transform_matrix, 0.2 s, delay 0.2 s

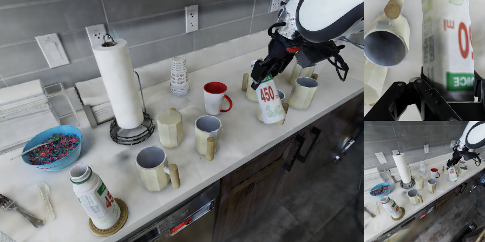R 549 17 183, 27 7 -96, -4 100 6, 55. Camera 187 505 521, 67 -36 -65, -51 -86 -5
matrix: -0.962 -0.043 0.271 0.549 -0.025 0.997 0.073 0.017 -0.273 0.063 -0.960 0.183; gripper: 0.055

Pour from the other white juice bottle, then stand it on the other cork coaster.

matrix: -0.943 -0.199 0.269 0.483 -0.205 0.979 0.006 -0.045 -0.264 -0.050 -0.963 0.188; gripper: 0.015
